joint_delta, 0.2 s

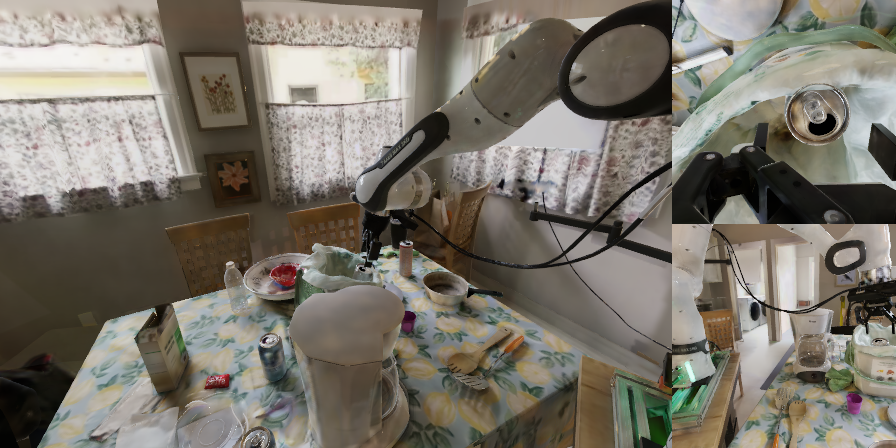R joints 1 23 -14 -110 19 146 -69, 670 -129 254, 25 5 -97, -68 72 -14, 74. Camera 228 477 663, 63 -69 -36, -75 -66 -7

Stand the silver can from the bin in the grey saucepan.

R499515501512501497501500
